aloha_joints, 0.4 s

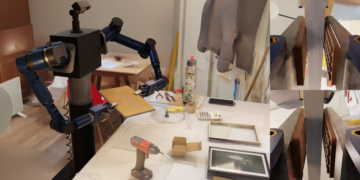R joints -68 11 -114 -141 65 -72, 295 -246 189, 28 96 -1, -26 6 -96, 11. L joints 32 65 -69 -16 -58 31, 350 -44 189, -27 -96 0, -25 7 -96, 11. Camera 935 -1677 852, -32 88 -34, 94 34 0
[0.553, 1.132, -1.202, -0.271, -1.015, 0.536, 0.15, -1.184, 0.201, -1.989, -2.467, 1.137, -1.263, 0.15]

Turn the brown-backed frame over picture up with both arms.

[0.553, 1.132, -1.203, -0.271, -1.015, -0.107, 0.00, -1.183, 0.204, -1.982, -2.473, 1.140, -0.616, 0.00]
